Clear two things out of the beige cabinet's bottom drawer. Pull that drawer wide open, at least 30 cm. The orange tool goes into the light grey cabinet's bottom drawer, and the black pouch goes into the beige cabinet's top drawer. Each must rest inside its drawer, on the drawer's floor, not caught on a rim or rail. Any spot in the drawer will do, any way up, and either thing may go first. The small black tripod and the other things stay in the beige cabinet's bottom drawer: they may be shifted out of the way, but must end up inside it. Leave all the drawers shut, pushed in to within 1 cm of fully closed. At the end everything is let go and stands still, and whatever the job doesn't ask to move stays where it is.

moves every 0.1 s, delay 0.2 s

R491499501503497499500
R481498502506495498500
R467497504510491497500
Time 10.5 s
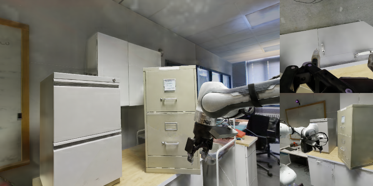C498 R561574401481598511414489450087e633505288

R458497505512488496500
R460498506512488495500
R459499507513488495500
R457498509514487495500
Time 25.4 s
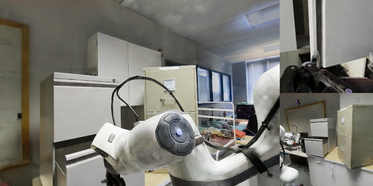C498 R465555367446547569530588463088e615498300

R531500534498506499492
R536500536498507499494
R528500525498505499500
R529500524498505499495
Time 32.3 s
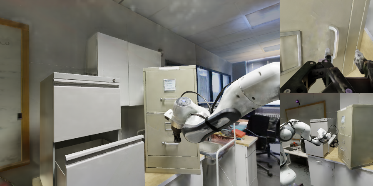C498 R558569476504571571496571429048e610498327

R496500488
R490500478500499500500
R484500466500497500500
R482500455500496500500
R483500448500496500500
R491500457
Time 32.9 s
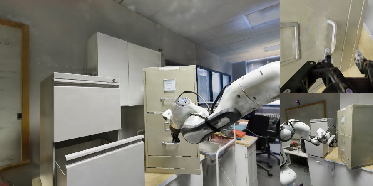C498 R553569471501571571499571429048e611497325

R493501456501499500500
R492502455501499499500
R489503451501499499500
R493502460
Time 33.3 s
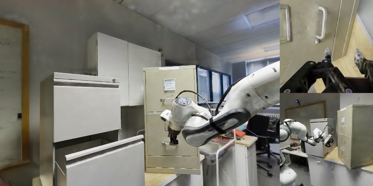C498 R547568462497571571502571429048e614497319

R493502459501500499500
R492502458501499499500
R489502453501498499500
R486503450501498499500
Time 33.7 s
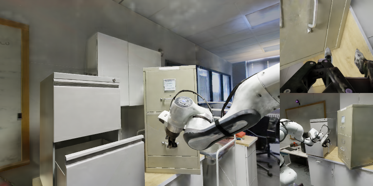C498 R540568450494571570505571429048e617497313

R484503449502497499500
R485503451502498500500
R483504453502497500500
R482505455502497499500
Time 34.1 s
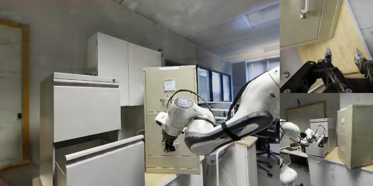C498 R533568439490570570509571430048e620498308

R482505458502497499500
R478507461502496499500
R475507465502496499500
R474508468502495500500
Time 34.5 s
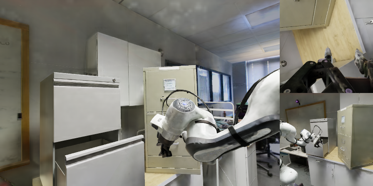C498 R523569426484570570515572432048e622498304

R470509471502495500500
R467510474503494500500
R463512477503493501500
R472511486502495501500
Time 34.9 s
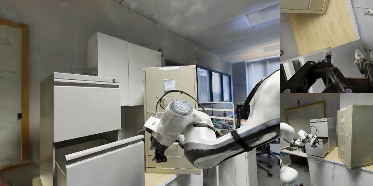C498 R513570416479569569521572434048e621498304

R473510497502496501500
R473507505502498501500
R476504508
R477503512
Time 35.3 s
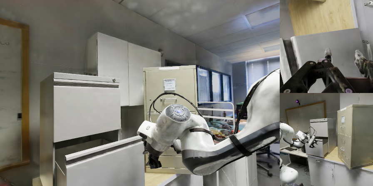C498 R506572412475568569525573436048e619498305

R480503515
R484502515
R487502515
R489502514
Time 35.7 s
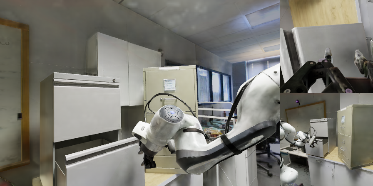C498 R501573414474568568526573437048e615497309

R490501513
R490501513
R491501511
R491502511
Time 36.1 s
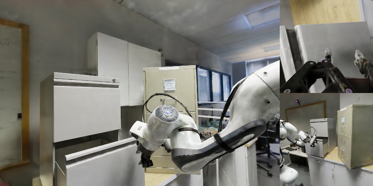C498 R498573417474568568526573437048e613497311

R491502511
R492502510
R494501508
R495501507
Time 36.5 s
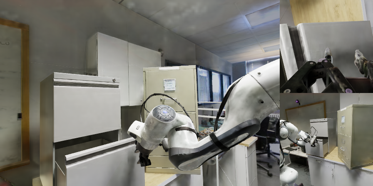C498 R497573419474568568526573437048e611497313

R495501507
R495501507
R495501507
R495501507
R495501507
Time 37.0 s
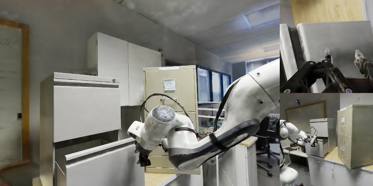C498 R497573419474568569525573437048e611497313

R495501507
R495501507
R494501508
R493501509
R492501511
R491501511
R491501511
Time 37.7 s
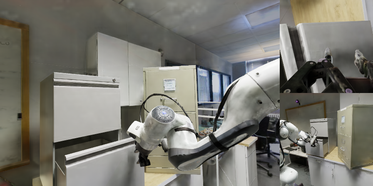C498 R496573419474568569525574437048e610497314

R493501510
R494501509
R500501502
R505501496
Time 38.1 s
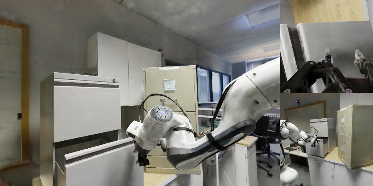C498 R495573420474568569525574437048e609497314

R515501486
R525500477
R539498481500503501500
R551496488500506501500
R552496495499507501500
R555497503499509500500
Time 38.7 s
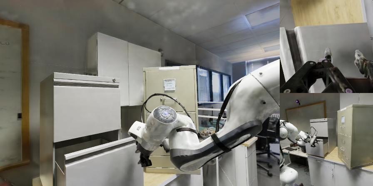C498 R499573418475567569524574437048e612497312

R556497507498510499500
R558498511498510498500
R557498515498510498500
R555499519498510498500
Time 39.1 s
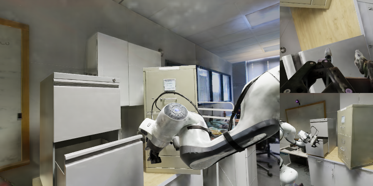C498 R513570422480568571517574434048e618498306

R551500519498510498500
R547501523498509498500
R544502526498509498500
R540501527498509497500
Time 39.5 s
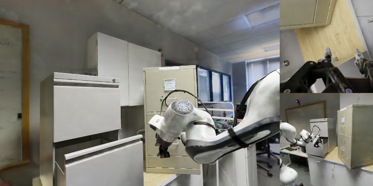C498 R524569429486568572511573433048e621498305

R536501531498509497500
R531501535498508498500
R528502539498508498500
R526503543498508498500
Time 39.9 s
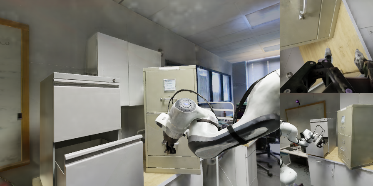C498 R536568438492569572505573431048e620498306

R523503545498507498500
R521502546498507498500
R520502547498507498500
R520502548499507498500
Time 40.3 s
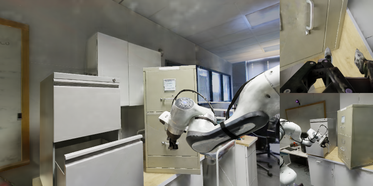C498 R544568450498570572500572430048e617497311

R519503546498507498500
R514503535499505498500
R511502530498504498500
R509502525498504498500
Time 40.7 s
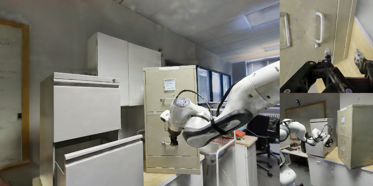C498 R550568463503570571495572430048e613497319

R510501522499503499500
R510501519499503499500
R510501516498503499500
R508501513498502499500
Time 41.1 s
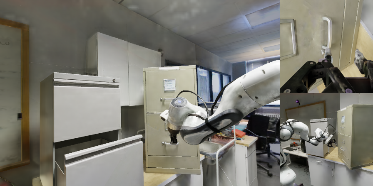C498 R552569470505570571493571430048e610497324

R507501511498502499500
R506501510498502498500
R507501510498502498500
R507501509498502498500
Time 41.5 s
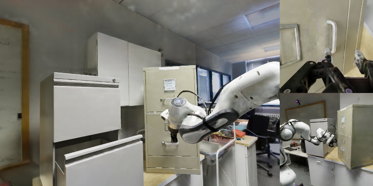C498 R554568474507570571492571430048e609498327

R507501506
R506502503
R505502501
R504501500
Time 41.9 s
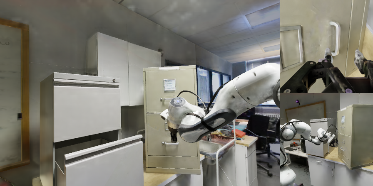C498 R555568477507570571491571431048e608498329

R504501499
R505501499
R504501499
R502501499
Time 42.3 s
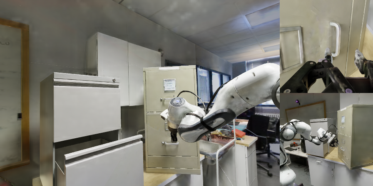C498 R555569477508570571491571430048e608498329

hold
hold
hold
hold
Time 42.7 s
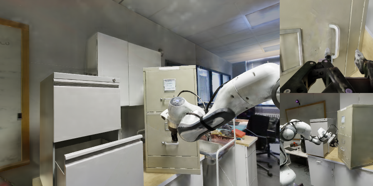C498 R556569477509571570491570429048e608498330

R499503503
R500507507
R501514514
R501519521
R500522525
R498522528
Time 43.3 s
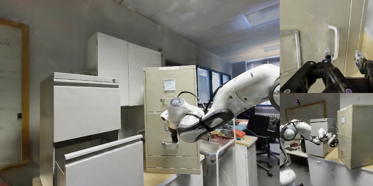C498 R557572479511572568492569428048e606499332

R497518526503499502495
R497513522503499502495
R498509519504499502495
R498507517504499502500
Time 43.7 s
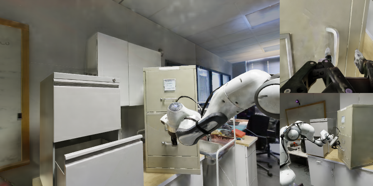C498 R557578484511573567492568427045e604500337

R498506516504499502500
R498506515504499502500
R498505513504499502493
R498504512504500502493
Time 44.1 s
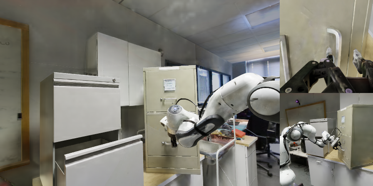C498 R558581488511573568492568427043e602502341

R498502509503500502495
R497499507503500503500
R497498506504500503464
R497497505504500503464
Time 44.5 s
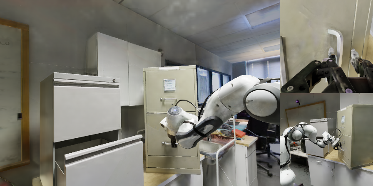C498 R558583490511573568493568427035e602502343

R497498504503500503468
R497498504503499503478
R498500502502500502487
R497501501502500502488
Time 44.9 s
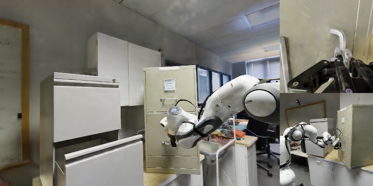C498 R558583490510572568492569428013e601503343

R498501501502500502488
R498501501502500502488
R498501501
R497501501
R497501501
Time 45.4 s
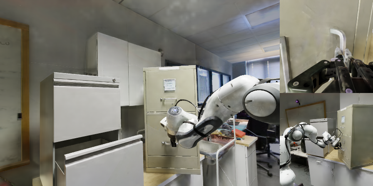C498 R558583491511572569492569428012e601503343

R498501501
R497501498
R497500494
R496500487
R495499480
R493499465500499502490
R492499450
R490500436497499503490
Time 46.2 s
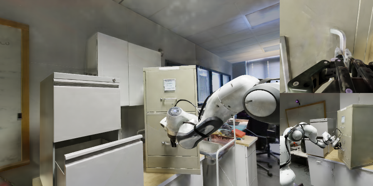C498 R558583491511571569492570429013e602502343

R489500425496500503490
R488500417495500503490
R489500428496500502490
R489500428495500502490
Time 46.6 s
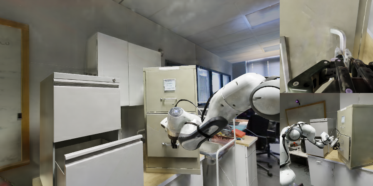C498 R557583483510572569492570429012e604501338

R489500427495500502490
R488500424495501502490
R488500420495501503490
R487500417494501503490
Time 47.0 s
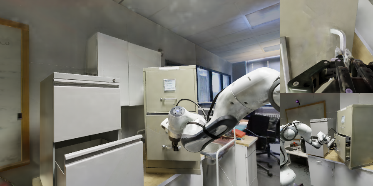C498 R555583471510573567492568427012e607498330

R489500430495500503490
R489500429495500503490
R489500429495500503490
R488500426495500503490
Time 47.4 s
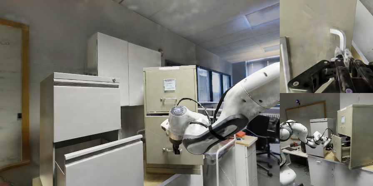C498 R554583458510576565492565425012e611497321

R488500421495500503490
R487500419495500503490
R487500417495500503490
R487500417495500503490
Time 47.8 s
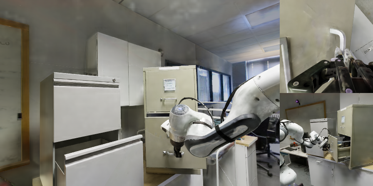C498 R552582446510578562492563423012e616497313

R487500418495500503490
R487500419495500504490
R487500420495500504490
R487500421495500504490
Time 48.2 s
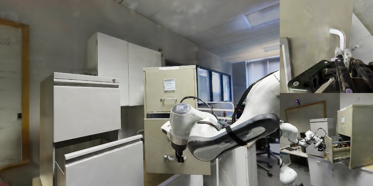C498 R550582428510580558491559420012e622499304

R487500421496500504490
R487501422496500504490
R487501423496500504490
R487501423495500504490
